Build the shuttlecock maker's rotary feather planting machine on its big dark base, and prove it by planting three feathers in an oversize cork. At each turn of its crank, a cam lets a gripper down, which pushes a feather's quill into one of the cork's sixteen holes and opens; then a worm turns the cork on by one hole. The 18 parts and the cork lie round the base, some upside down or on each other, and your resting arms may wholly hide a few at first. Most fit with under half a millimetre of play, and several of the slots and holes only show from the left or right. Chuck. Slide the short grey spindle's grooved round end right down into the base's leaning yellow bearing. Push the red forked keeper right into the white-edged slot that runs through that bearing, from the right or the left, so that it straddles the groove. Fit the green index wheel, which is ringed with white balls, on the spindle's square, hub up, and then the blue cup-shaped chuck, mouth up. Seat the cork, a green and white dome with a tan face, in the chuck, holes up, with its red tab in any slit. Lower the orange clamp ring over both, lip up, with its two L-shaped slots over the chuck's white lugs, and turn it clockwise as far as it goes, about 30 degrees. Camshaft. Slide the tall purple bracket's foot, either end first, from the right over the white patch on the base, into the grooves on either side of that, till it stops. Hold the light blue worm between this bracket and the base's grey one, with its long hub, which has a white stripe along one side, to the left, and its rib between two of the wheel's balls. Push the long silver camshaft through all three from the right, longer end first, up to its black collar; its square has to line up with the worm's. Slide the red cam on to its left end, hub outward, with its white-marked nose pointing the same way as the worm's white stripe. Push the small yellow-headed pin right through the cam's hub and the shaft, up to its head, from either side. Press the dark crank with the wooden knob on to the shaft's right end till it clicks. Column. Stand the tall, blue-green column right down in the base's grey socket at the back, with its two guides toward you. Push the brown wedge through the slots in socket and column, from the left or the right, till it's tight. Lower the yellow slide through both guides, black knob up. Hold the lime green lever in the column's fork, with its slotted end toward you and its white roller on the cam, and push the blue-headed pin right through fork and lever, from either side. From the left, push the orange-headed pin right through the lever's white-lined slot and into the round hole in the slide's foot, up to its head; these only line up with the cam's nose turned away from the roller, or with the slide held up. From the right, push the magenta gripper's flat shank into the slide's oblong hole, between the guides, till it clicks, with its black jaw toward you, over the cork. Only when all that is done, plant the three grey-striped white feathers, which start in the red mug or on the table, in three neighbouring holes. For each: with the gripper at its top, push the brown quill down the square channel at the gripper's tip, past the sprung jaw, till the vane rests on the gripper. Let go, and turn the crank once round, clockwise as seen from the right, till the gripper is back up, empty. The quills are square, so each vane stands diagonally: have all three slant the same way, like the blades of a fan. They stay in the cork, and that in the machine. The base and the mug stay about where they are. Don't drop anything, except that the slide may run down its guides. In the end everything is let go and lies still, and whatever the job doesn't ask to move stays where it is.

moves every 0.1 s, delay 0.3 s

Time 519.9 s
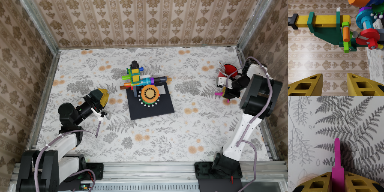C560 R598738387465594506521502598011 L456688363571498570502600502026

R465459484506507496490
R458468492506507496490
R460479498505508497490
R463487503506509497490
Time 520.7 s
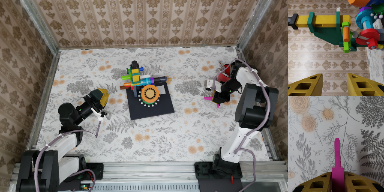C560 R579728374467594502527507596011 L456688363571498570502600502026

R463495511511507500490
R467497511511506500490
R474497512511506501490
R481497513511505501490
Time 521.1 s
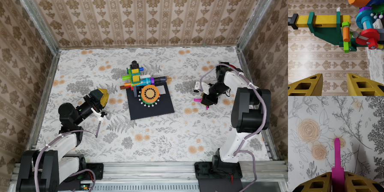C560 R565730373468595503530507595011 L456688363571498570502600502026

R485495513510504501490
R487493514510503501490
R490493513510503501490
R494495511509502501490
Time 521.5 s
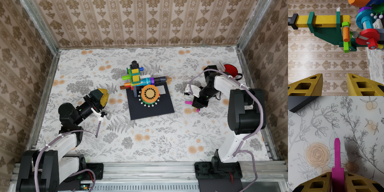C560 R556734371467594503532508595011 L456688363571498570502600502026

R498498509508502501490
R500499509508501501490
R500500508508500500490
R500501508507500500490
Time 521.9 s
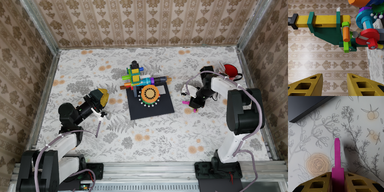C560 R553735372467594505533506594011 L456688363571498570502600502026

R500500509507500500490
R500498509507500501490
R500498508507500501490
R500498507506500500490
